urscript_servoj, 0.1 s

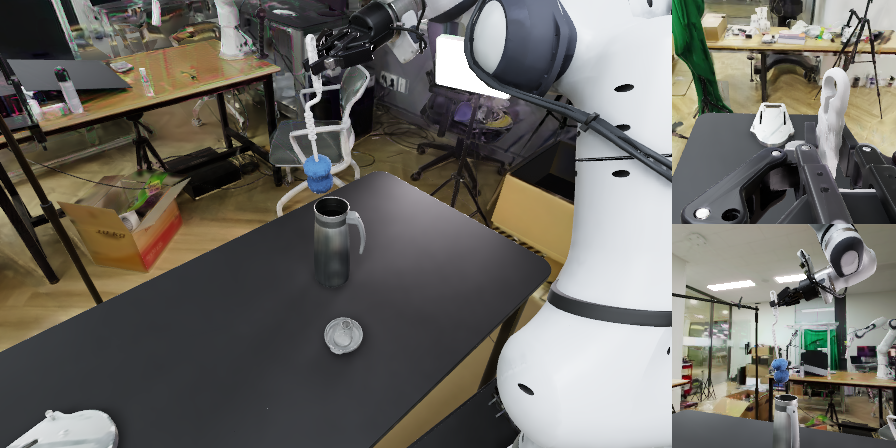R joints -28 33 1 -72 64 66 63, 623 -44 567, -7 95 -30, 100 8 2, 18. Camera -10 342 803, 64 -44 -63, -56 -83 0
servoj([-0.4956, 0.5680, 0.0156, -1.2544, 1.1103, 1.1507, 1.1033])
rq_move(201)

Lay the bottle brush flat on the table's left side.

servoj([-0.3521, 0.3788, 0.0372, -1.4655, 0.9244, 1.2895, 0.9139])
rq_move(255)
